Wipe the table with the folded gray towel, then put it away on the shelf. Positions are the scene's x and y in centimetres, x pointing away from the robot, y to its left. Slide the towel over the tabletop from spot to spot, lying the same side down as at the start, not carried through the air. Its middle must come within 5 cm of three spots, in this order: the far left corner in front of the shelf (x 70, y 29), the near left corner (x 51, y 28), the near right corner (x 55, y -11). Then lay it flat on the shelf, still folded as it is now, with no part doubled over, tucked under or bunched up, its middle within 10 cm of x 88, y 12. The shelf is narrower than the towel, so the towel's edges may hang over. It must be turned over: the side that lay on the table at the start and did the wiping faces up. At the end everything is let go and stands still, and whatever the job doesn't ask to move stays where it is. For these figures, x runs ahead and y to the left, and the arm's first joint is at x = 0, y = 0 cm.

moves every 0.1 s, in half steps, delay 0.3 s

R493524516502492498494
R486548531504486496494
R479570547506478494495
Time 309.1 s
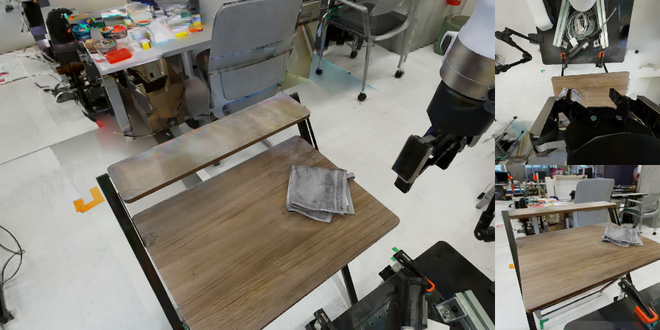C547 R569601330499600500414499448088e632518229

R477584555506474492495
R474588557506472492495
R474586557506472492500
R474584559508472493494
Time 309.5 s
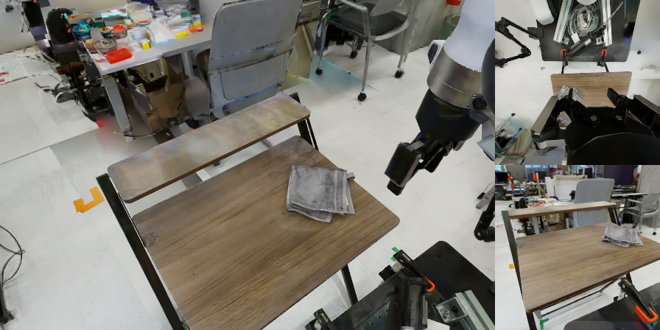C547 R567607334500600502417501444081e630517232

R474582559508472493494
R474580557508472493495
R474580557508472495494
R472580558508470495494
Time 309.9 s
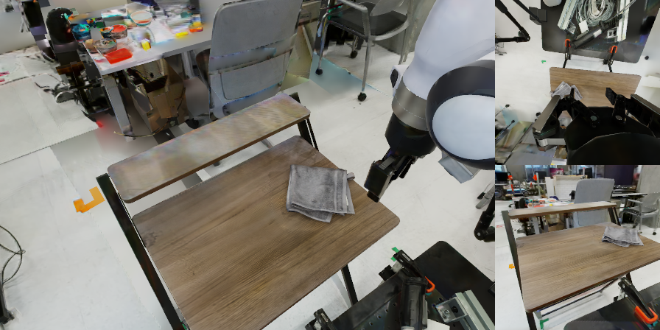C547 R564620342502600505425505434073e623515243

R472580558508470495495
R472580560508472493494
R472580564506472492494
R470578566506472492500
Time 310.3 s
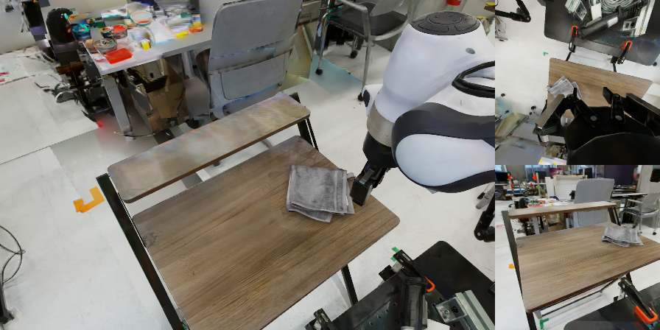C547 R561632349504599510434510426064e617514253

R470578570506472492494
R469578572508472493494
R471578574508472495495
R473580574508472495495
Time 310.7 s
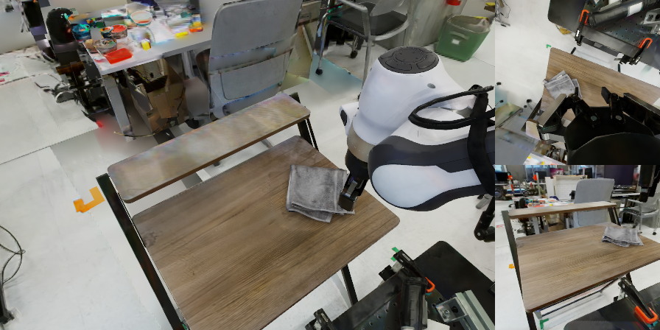C547 R557644355506599513444514418057e609515265

R475580577508472495495
R477576573508474495500
R480556561506480494500
R483548555506482494494
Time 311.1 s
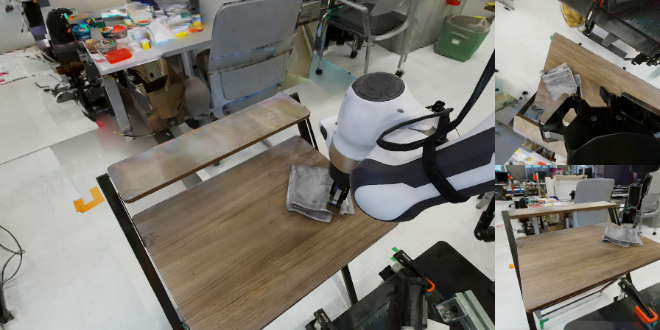C547 R553656363507598518455519413049e602519277

R483538549506484496494
R485532545506484496495
R487528541506486498500
R488524537506488498500
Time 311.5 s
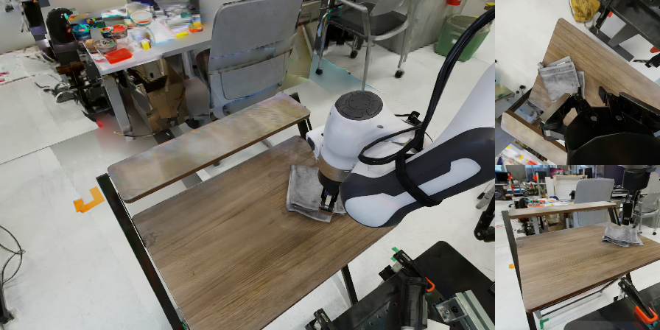C547 R551666369507598520464522409043e596524286

R488518533504488498500
R490516529504490498500
R490512527504490498500
R490512527506490498500
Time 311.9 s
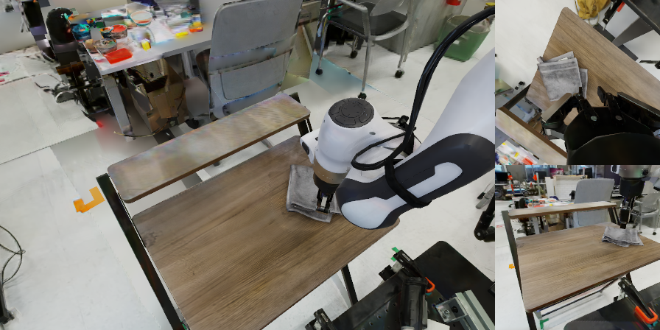C547 R549670373507597522468523408040e593528290

R492512528506490496500
R493508524504492498500
R493504520504494498500
R493500518
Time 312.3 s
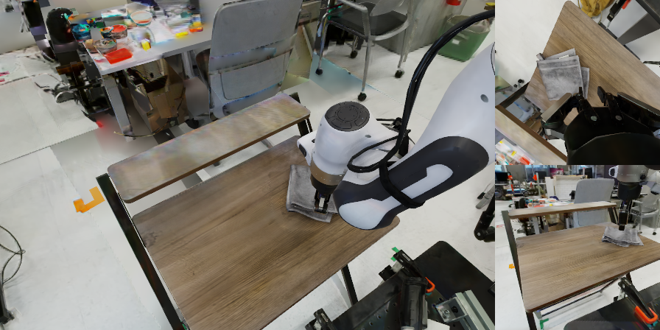C547 R549673374507597523471524407040e592529293

R495496516
R495496516
R497496514
R497496512
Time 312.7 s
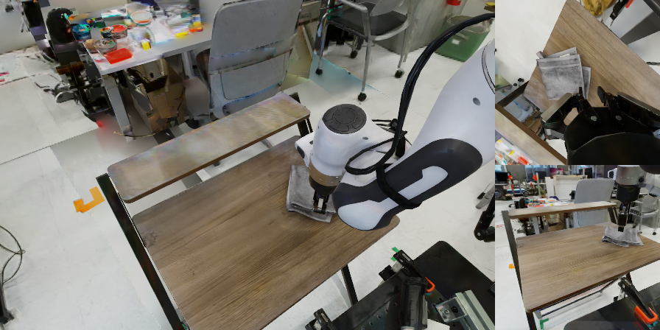C547 R548674375507597523473524407040e591530294

R498498508
R500500504
hold
hold
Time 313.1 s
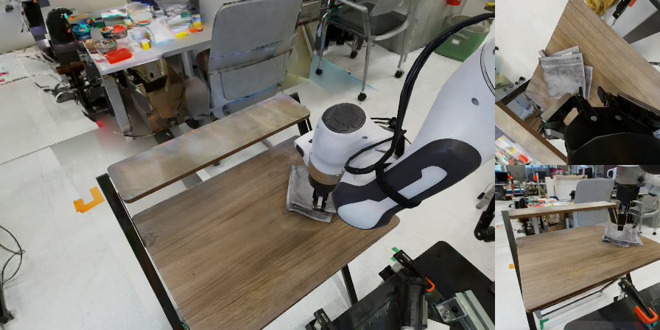C547 R548673377507597525474526407040e591531294

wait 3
R502528498
R506558498
R506572498
R506580498
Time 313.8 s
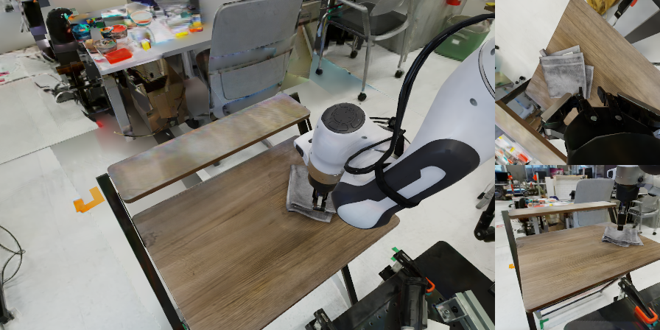C547 R548674377507597525475526407040e590531294

R502572502
R500560504
R498548506
R498538504
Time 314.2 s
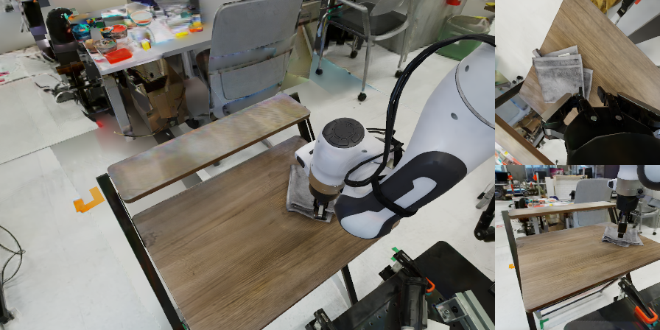C547 R549683377507597525477526406040e587535298

R498530504500506502500
R496524504500506502500
R496522504502506502500
R498518502502506502500
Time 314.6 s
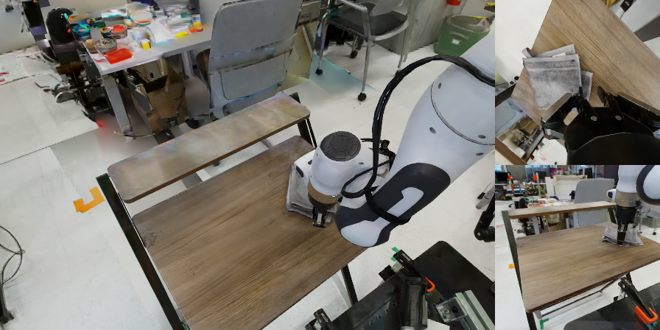C547 R550690377507597525477526406040e584540302

R498516502502506500483
R498516502500506500483
R500514502500506500463
R498518496498506500473
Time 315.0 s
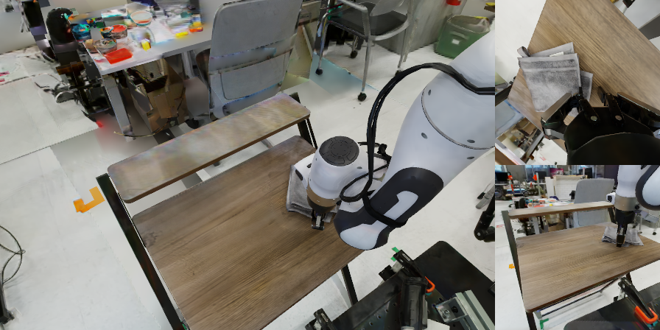C547 R550693377506597525477526406040e582542303

R498518494498506500477
R498518492498506500483
R500518492498506500491
R500516492498506500491
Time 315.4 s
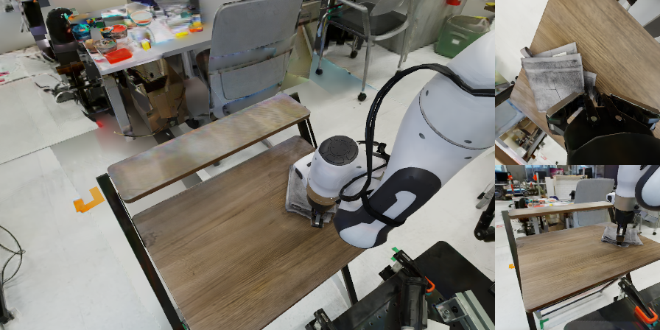C547 R550693379507596526477527406013e582543303

R500516492498506500491
R500514492
R500512494
R500512494
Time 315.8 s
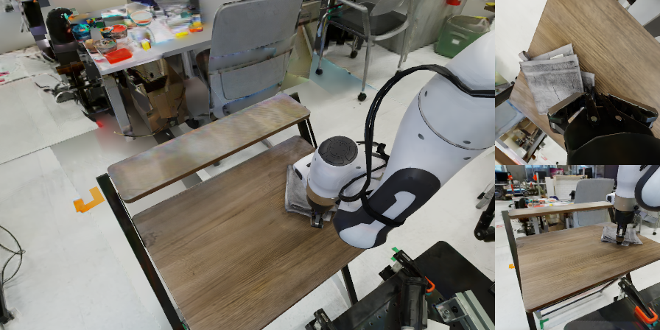C547 R550694379507596526476527407010e582543303

R500512494
R500512494
R500512494
R500512494
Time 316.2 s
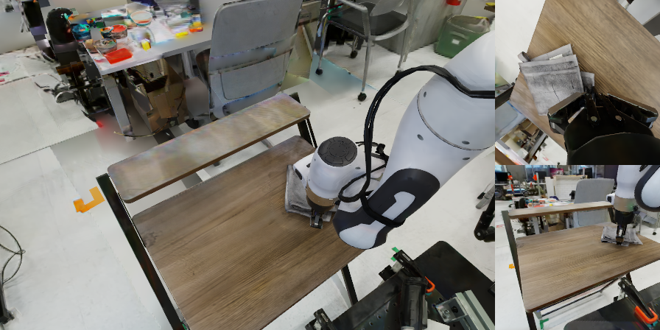C547 R549694379507596526475527407009e581543303

R500512494
R500512494
R500512494
R500512494
R473504482496500500491
R446498473
R420490463494500502491
R426492461494500502491
R422494461492502500491
R424494465492504500491
R416494467492504500491
R430494472494504500491
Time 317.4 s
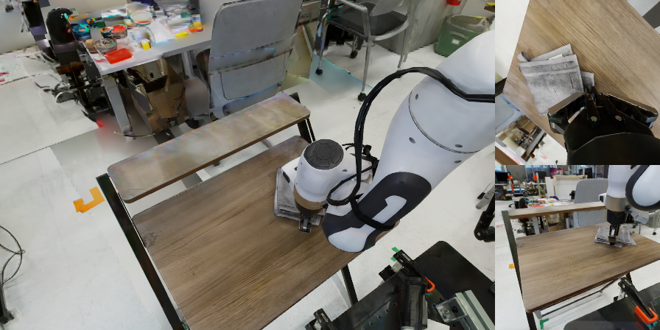C547 R542693375506597525476526406009e580543302

R428494471494502500491
R424494469494504502491
R414494467492504502491
R430494472494504500491
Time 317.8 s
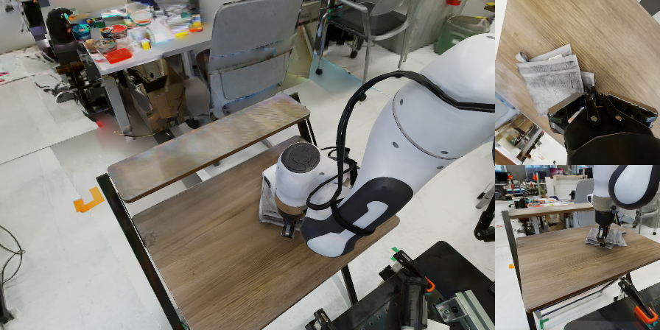C547 R529694370506597523476523406009e576545301

R426494469492502500491
R424494469492504500491
R414494467492504502491
R430494472494504502491
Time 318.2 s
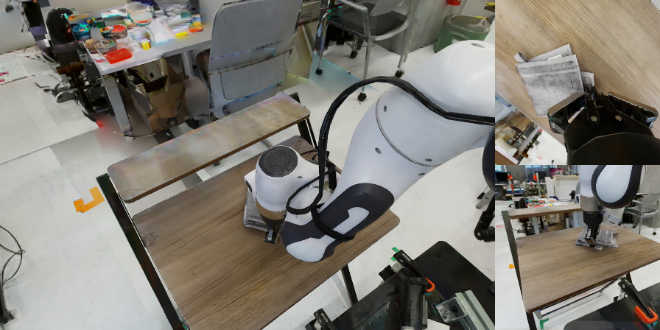C547 R518694366505598521475521405009e573546300

R426494469492502502491
R422494469492502500491
R410494464492504500491
R426494471492504500491
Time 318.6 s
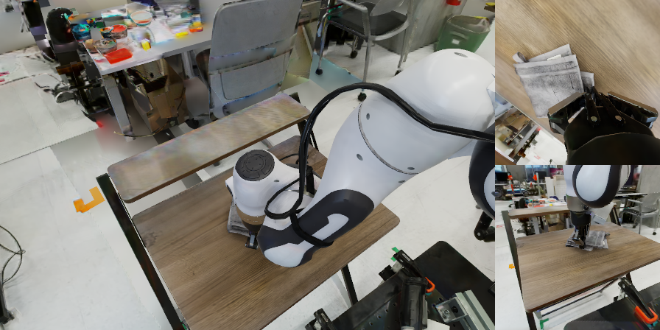C547 R507694362504598519475519405009e569549299

R422494469492502502491
R420494469492502502491
R412494466492502502491
R428494471492504500491
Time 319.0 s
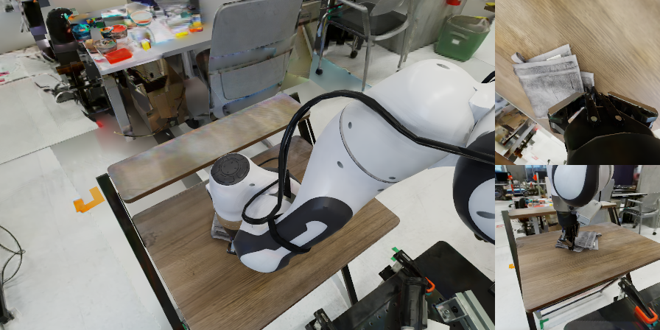C547 R496694358504598517475518405009e566552298

R422494469492504500491
R418494467490504501491
R406494464490502501491
R424494469490502501491
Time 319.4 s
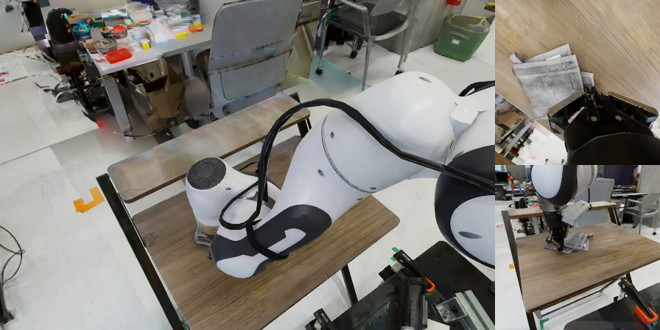C547 R486694354504599516475516405009e562556297

R420494469492502502491
R416494469490502501491
R426494471492502502491
R422494469490502501491
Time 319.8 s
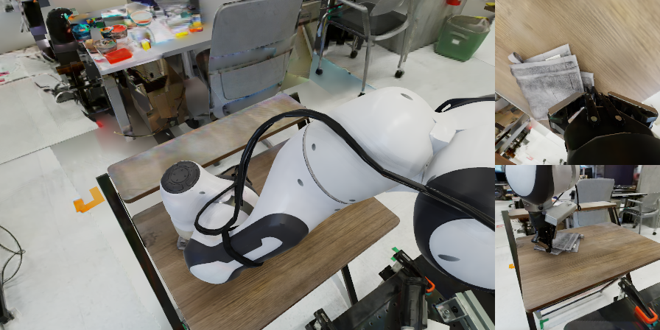C547 R475694349503599513475514404009e558561296

R420494469490502501491
R455494449490504501491
R490494431492502502491
R523494415494502500491
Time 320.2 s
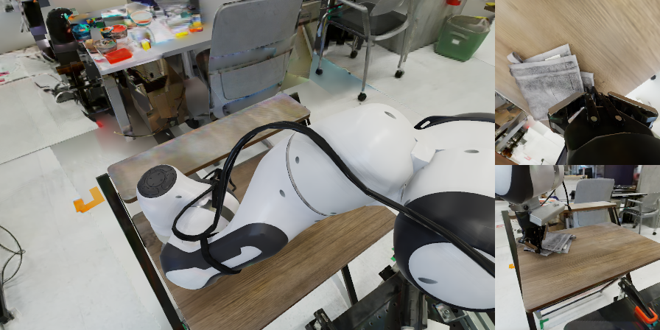C547 R465694346503599512475512404009e554565295

R531494426494502500491
R549494415494502500491
R566494406494502498491
R579492395494500498491
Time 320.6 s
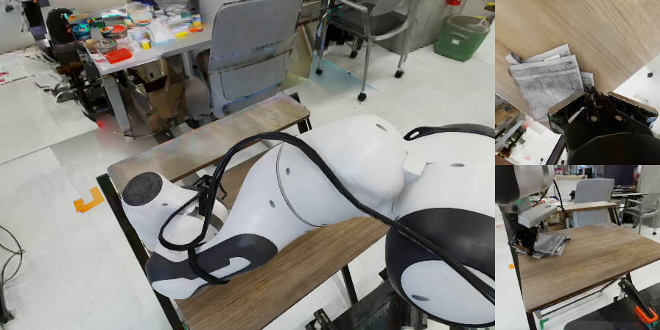C547 R460694340502599511474511404009e552567293

R574492412494500496491
R580494409496500496491
R584494407
R590492401
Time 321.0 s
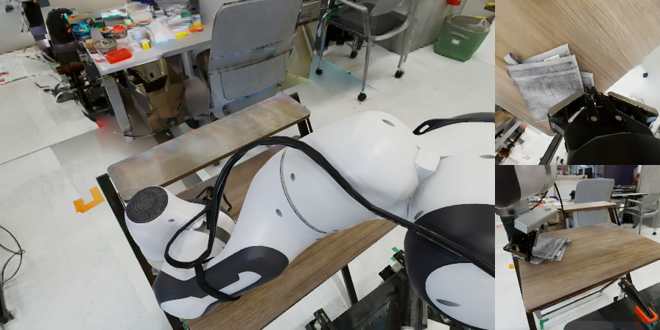C547 R463694331501599510474510404009e553561290

R581492419
R585492415496500496491
R588492413
R587492415
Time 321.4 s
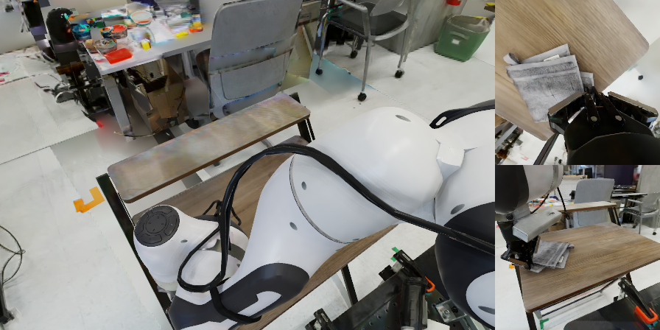C547 R469694321500600510474509404009e555555287

R588492413
R588492413
R599492450500498494491
R613492487500494496491
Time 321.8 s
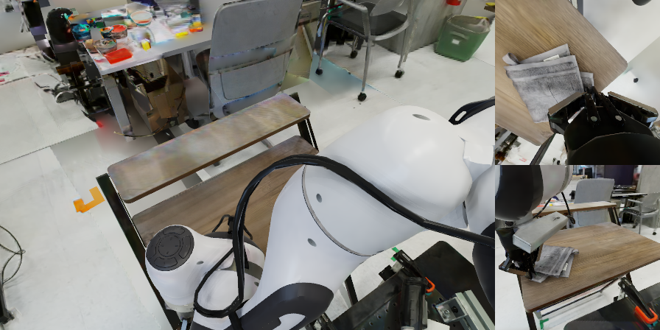C547 R475694311500600509474508404009e557549283

R623492522500492496491
R611492527498492496491
R614492537498490494491
R618492543498488494491
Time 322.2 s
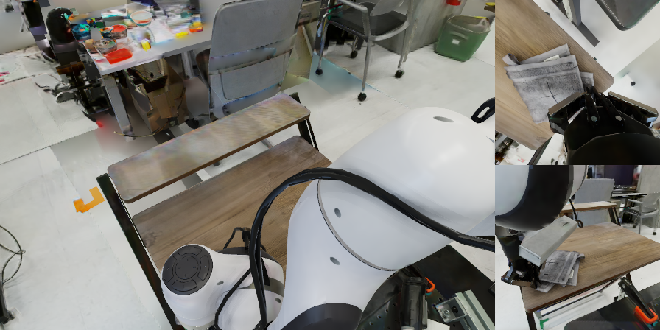C547 R483694305500600509475509404009e560545280

R621492550498486496491
R606492539498488496491
R610492541498486496491
R612492541498486496491
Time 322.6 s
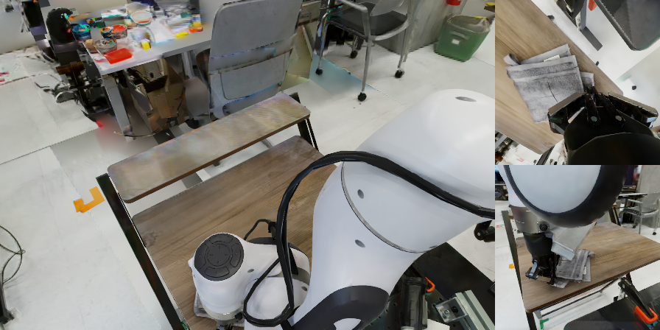C547 R493694310500600509478509403009e564541282

R619492545498484496491
R606492537498488496491
R608492539498488496491
R610492539498486496491
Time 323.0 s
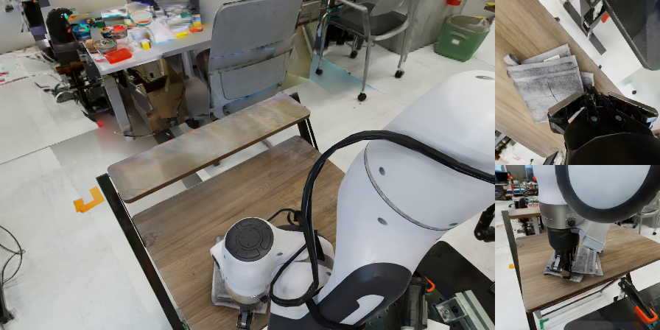C547 R503694317500600509483509402009e568539285

R615492545498484496491
R602492536498488496491
R604492537498488498491
R606492539498486498491
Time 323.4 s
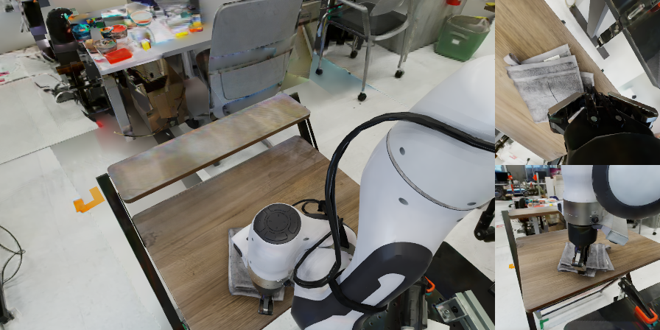C547 R512694323500600509487509401009e572537288

R614492543498484498491
R602492534498488496491
R604492535498488496491
R604492535498486496491
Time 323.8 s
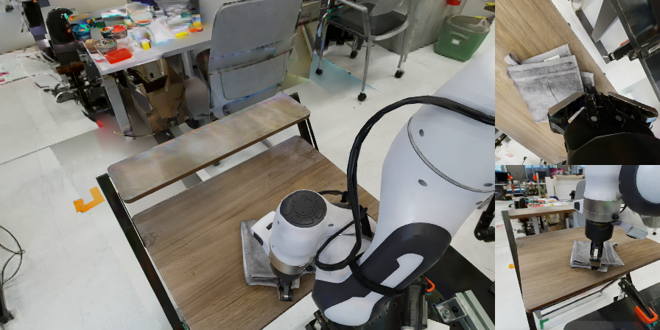C547 R524694331499600510493509401009e578536292

R610492541498486498491
R596492532498488498491
R600492534498488498491
R602492534498486498491
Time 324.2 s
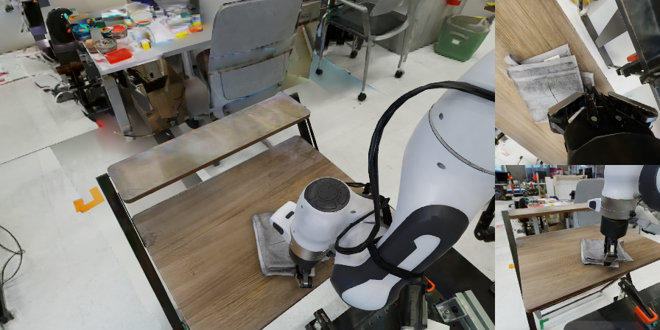C547 R534694338499600510498509400009e583535295

R608492539498484498491
R592492528498488498491
R592492530498488498491
R592492530496486498491
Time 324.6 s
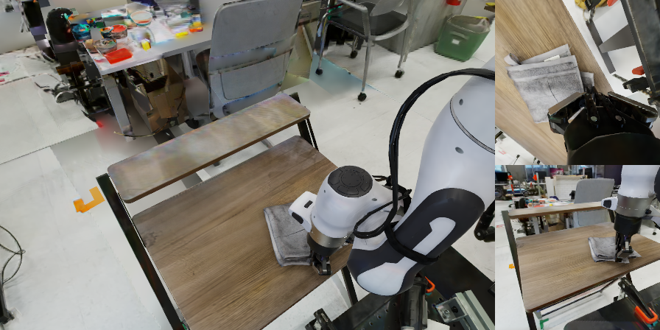C547 R545694345499600510503510401009e588535298

R596492532496486498491
R587492525496488498491
R579494523498488498491
R565494516498488498491
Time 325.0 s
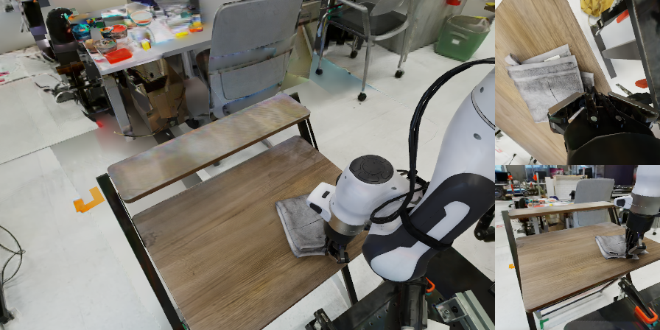C547 R555694352498600510508510401009e594535301

R555494513498490498491
R549494511498490500491
R544494509498492500491
R538494508498492500491
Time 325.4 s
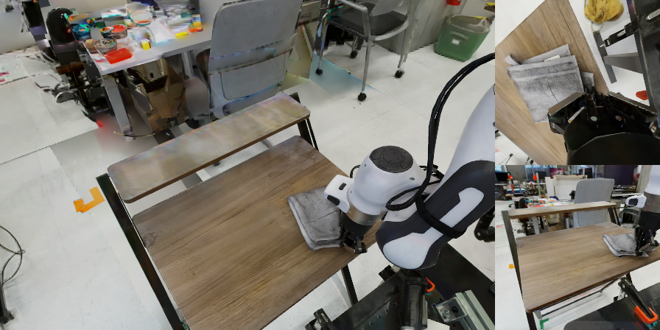C547 R565693357499600510511510401009e600535303

R534494506498492500491
R530494506498492500491
R530494508498492500491
R530494508498494498491
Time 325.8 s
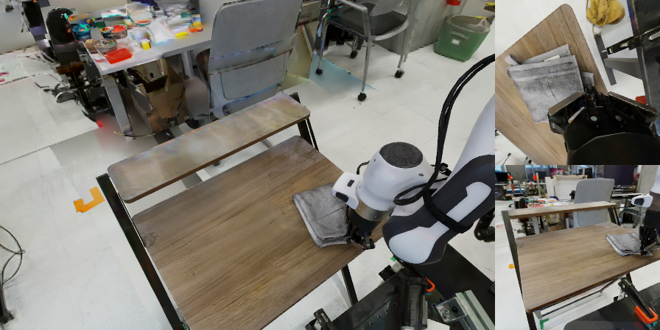C547 R569693359498600509513510401009e603535304

R526494508498494498491
R520494505
R516494503
R514494503
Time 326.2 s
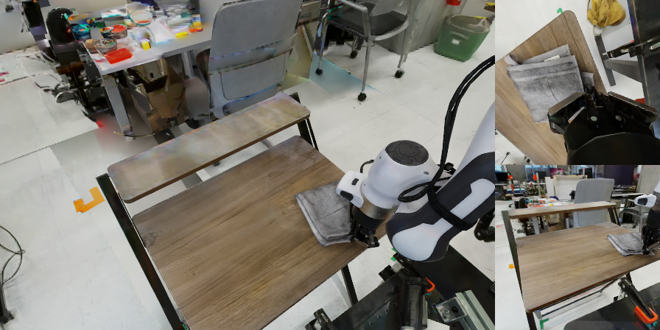C547 R572693360498600509515509402009e605535305

R514492503
R514492501
R510494501
R506494498
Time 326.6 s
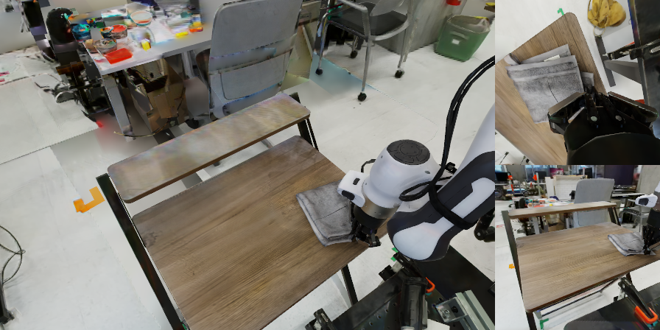C547 R573693361498600509516509402009e606535305

R502494498
R500494498
R500494498
R500494498
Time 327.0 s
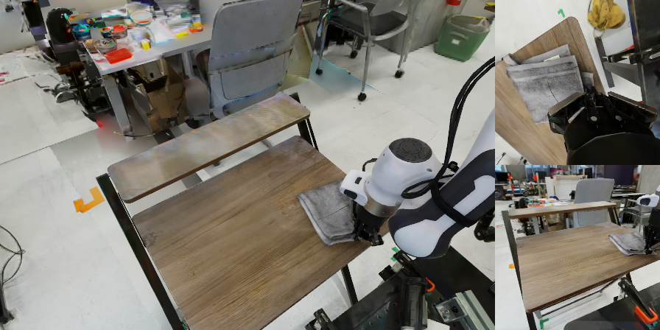C547 R574693361498600508518508402009e607535305

R500494498
R498494498
R498494498
R498494498
R498496498
R498496496
R498498496
hold
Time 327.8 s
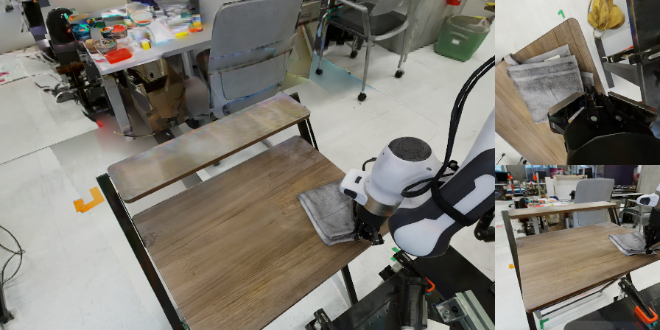C547 R574693361499600508517508402009e607534305

hold
hold
hold
hold
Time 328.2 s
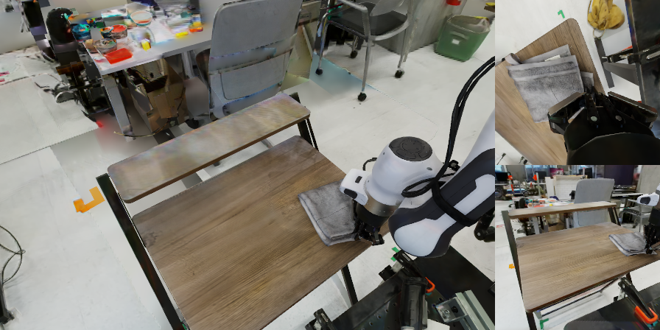C547 R574693361499600508517508402009e607534305

hold
R498500500500500502514
R498500500500500502513
R498500500500500500513
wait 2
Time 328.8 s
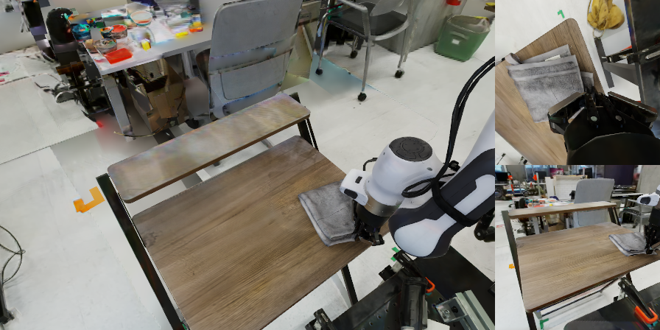C547 R574693361499600508517508402009e607534305

hold
hold
hold
hold
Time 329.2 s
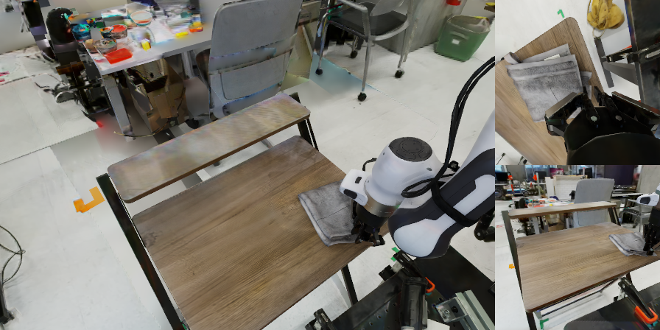C547 R574693360499600508517508402023e607534304

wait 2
R502478502502500500513
R502456502500500500513
R489424515496498500516
R480400527492494498506
R467414546486488495500
R454438563484486493500
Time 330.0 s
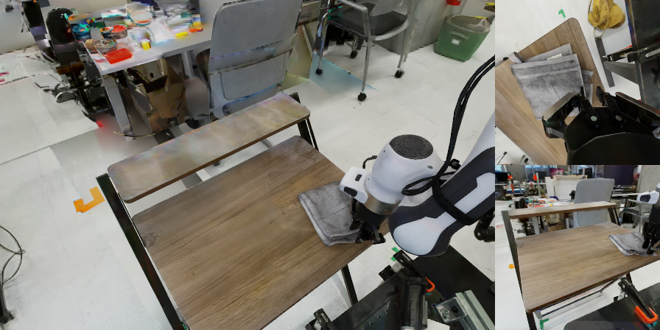C547 R574691361498600509517509402034e608533304

R446466571480484493500
R435490576478484495500
R431504582476484497500
R429514586476486499500
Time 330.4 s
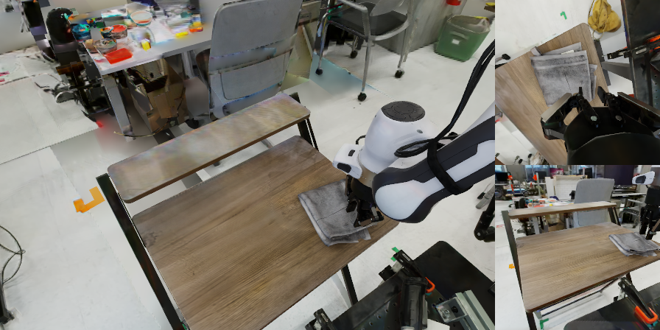C547 R569677367501600504522503403041e610528297

R424518587474486498500
R420520587474486498500
R423518585474486498500
R438520568480490501500
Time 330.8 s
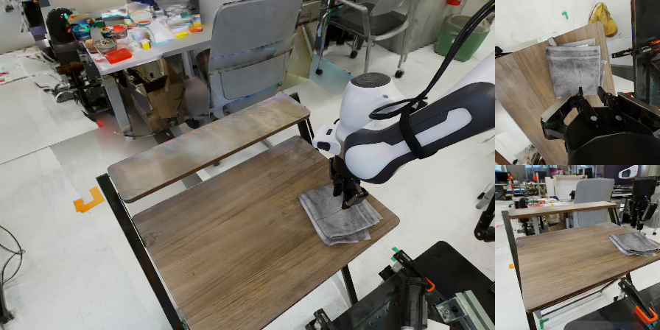C547 R561672376506600495530494405041e609533303

R446522561482492501500
R457522551484494501500
R461520548484494499500
R463518544486494499500
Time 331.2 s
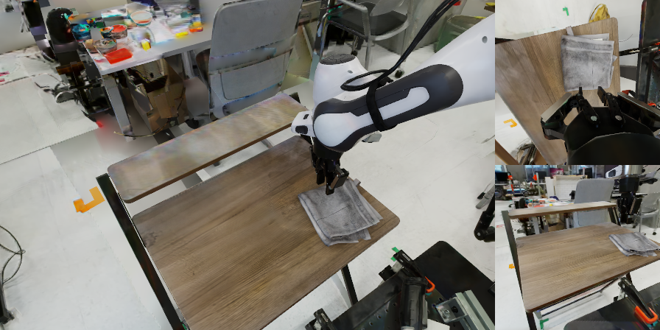C547 R553671386509599487536484408041e605542312

R467518540488496501500
R474520534490496501500
R478522531490498501500
R482520529490498499500
